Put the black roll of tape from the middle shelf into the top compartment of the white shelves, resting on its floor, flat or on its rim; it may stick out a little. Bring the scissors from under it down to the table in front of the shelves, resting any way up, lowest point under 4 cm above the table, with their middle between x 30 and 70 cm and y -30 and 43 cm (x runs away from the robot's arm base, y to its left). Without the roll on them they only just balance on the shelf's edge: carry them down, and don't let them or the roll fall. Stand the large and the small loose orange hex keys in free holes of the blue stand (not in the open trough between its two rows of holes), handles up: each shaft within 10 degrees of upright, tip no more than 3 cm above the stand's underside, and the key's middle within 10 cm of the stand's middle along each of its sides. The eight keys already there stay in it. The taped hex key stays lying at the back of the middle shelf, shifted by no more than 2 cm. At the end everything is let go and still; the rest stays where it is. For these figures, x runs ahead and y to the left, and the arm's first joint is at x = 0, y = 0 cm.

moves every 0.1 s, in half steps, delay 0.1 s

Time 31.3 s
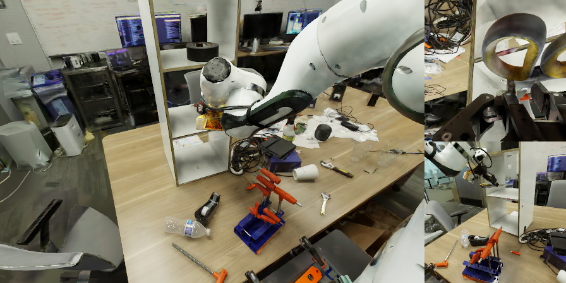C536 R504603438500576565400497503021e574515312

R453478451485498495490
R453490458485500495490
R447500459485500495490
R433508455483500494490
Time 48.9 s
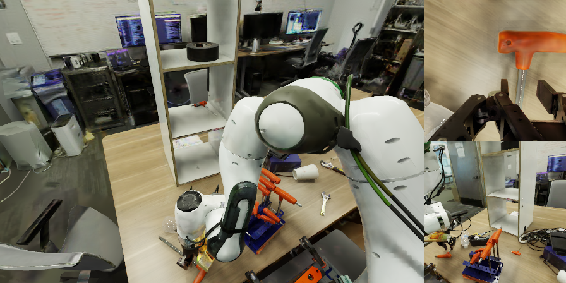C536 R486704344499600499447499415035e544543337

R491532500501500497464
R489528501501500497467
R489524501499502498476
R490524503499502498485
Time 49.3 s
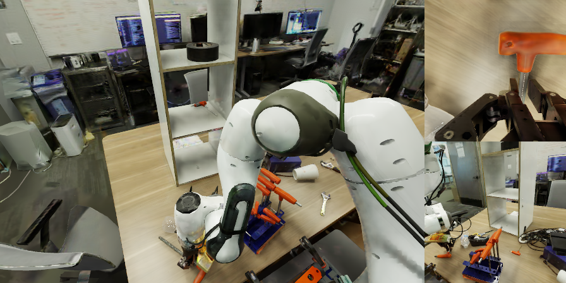C536 R486706344499600500447499415012e543544337

R492524502499502498491
R494524501499502498491
R496524500499502498492
R497524499
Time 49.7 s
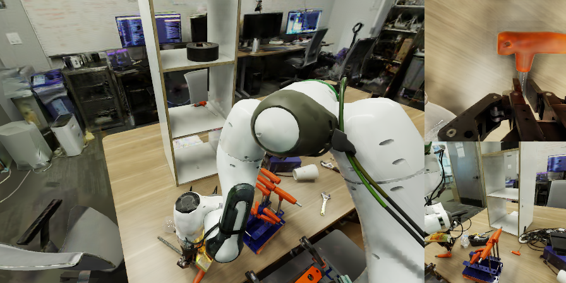C536 R485706345499600500448499415009e543544337

R500500500500500500492
hold
R502498499
hold
R502498499500500500518
R502498499500500500518
R502498499500500500517
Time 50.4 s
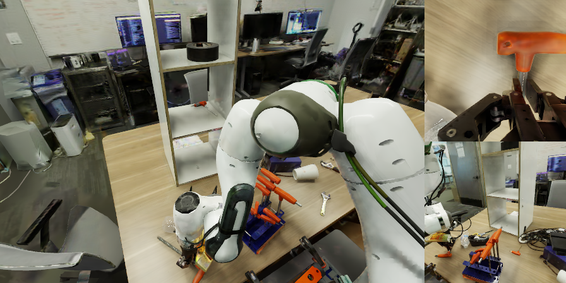C536 R485706345499600500448499415013e542544337

R502496499500500500509
R500492500
R500488500
R500488500
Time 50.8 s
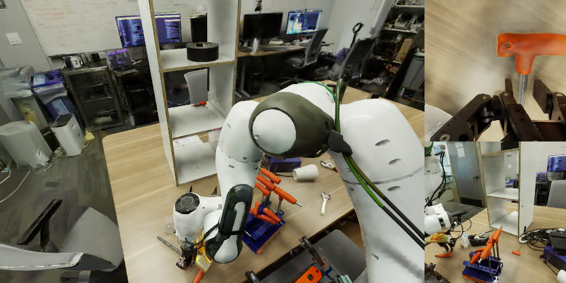C536 R485707345499600500447499415026e542545337

R500488500
R502488499
R502490499
R502490499
R503498498
R506506494
R506512494
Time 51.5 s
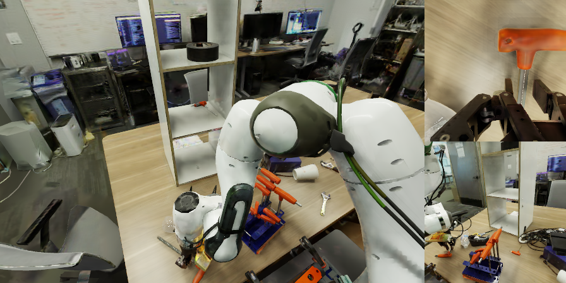C536 R484706345499600500447500415026e542545337

R506518494
R505516497
R504516500
R504516500
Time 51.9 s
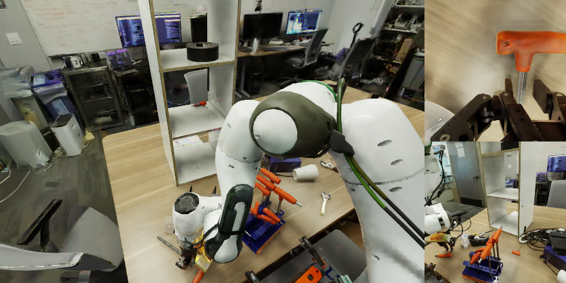C536 R485706345499600500448500415026e542545337

R504516500
R504516500
R502516499
R502514499
R499512498
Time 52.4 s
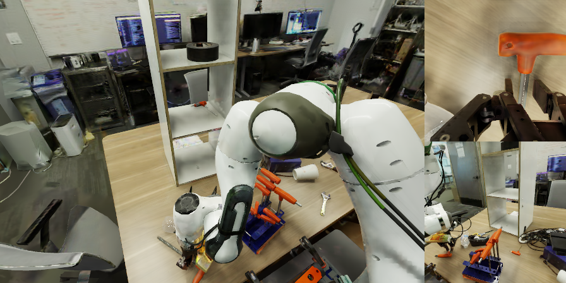C536 R485707345500600500448500415026e542545337

R497508499
R496504500
R493500504
R493500504
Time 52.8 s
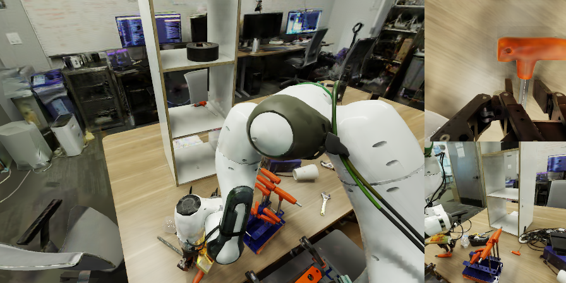C536 R486708344499600500448499415026e541546337

R495500503
hold
hold
hold
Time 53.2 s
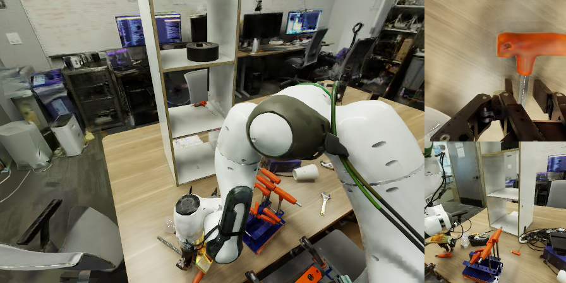C536 R485708345499600500447499415026e541546337

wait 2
R503498501500500500474
R503498501500500500474
R503498501500500500477
R503498501500500500486
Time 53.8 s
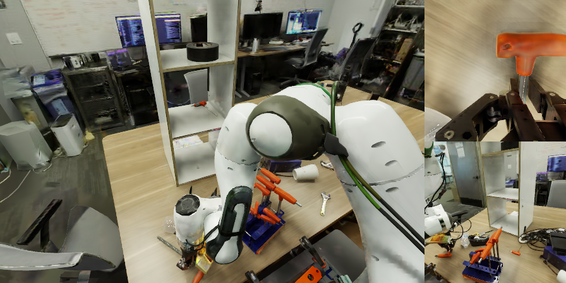C536 R485708344499600500448499415013e541546337

R503498501500500500489
R501498502500500500489
R503498501500500500489
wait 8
R495480496500504500490
R488460491500510500490
R467458478500524500490
R448456465500536500490
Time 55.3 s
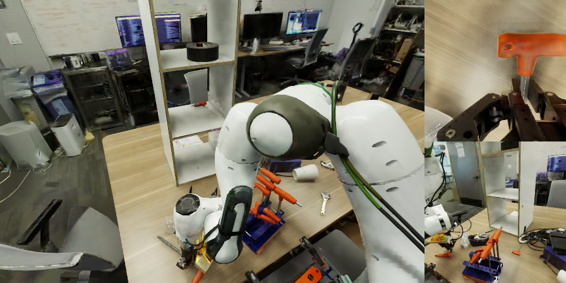C536 R484707344498600500444499417011e541546336

R440464456501542497490
R439474454501542497490
R442482459501536497490
R453494469501530497490
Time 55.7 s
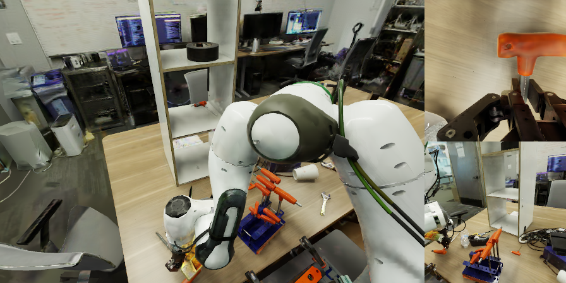C536 R477704339497600500430498428011e539544333

R464502481501524497490
R472510488500518496490
R477514492500514496490
R481520495501510497490
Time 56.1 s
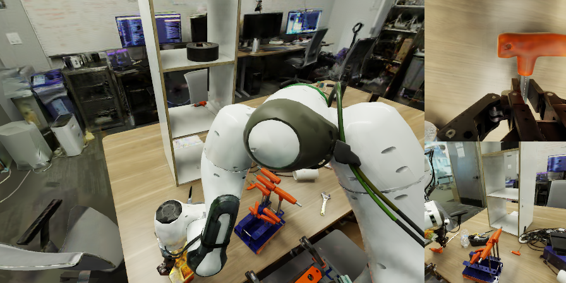C536 R473703336498600500423498436011e537544330

R484524496501506497490
R485526495
R483524494
R483518494
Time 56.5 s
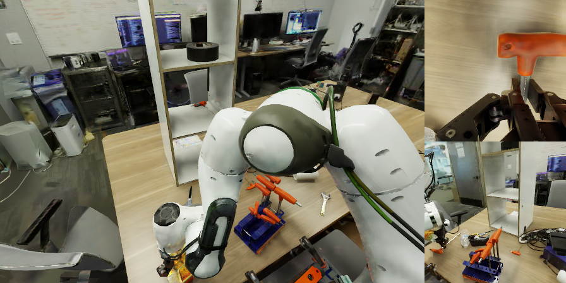C536 R473706336499600501422500438011e535546330

R481512495
R482508497
R482506497
R484506496
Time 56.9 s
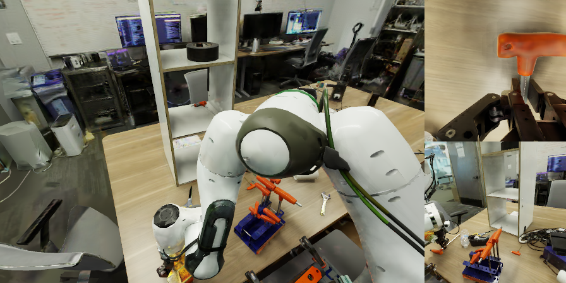C536 R473707336499600501421500438011e534547330

R483506494
R485506495
R490504494
R495502499
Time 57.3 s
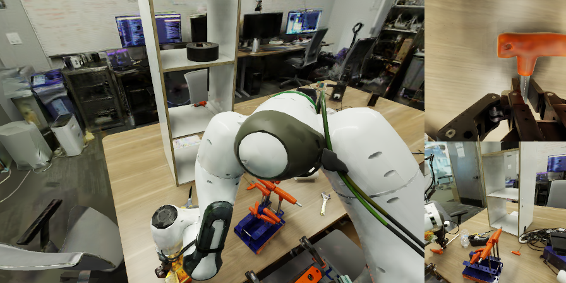C536 R471708335499600501421500438011e533548329

hold
hold
R504498502
hold
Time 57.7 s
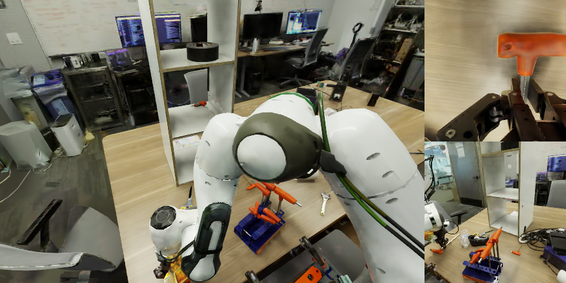C536 R470708336499600501421500439011e533548329

hold
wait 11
R502498499500500500524
R502498499500500500524
R502498499500500500523
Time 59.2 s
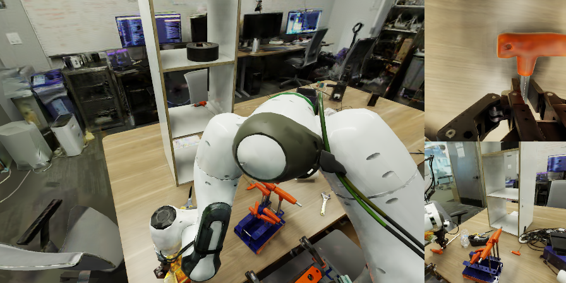C536 R470708336499600501421500439015e533548329

R502498499500500500515
R502498499500500500506
hold
hold
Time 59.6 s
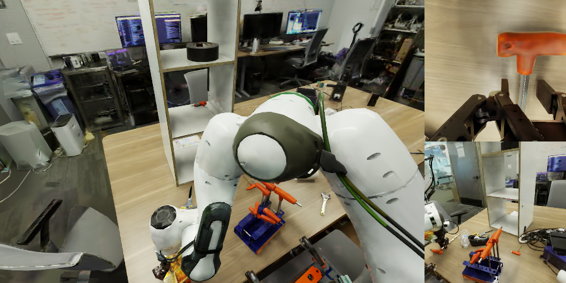C536 R470708336499600501421500439034e533548329

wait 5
R500478500
R500454500500498500500
R501438502504484495500
R503428505508472491500
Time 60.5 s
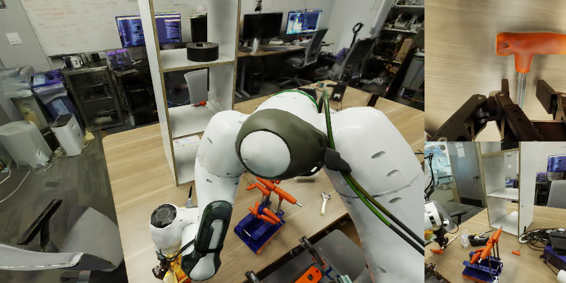C536 R470705335499600501421499438034e534546329

R503442505511462487500
R501460506513456486500
R501478506514452485500
R500488509514450485500
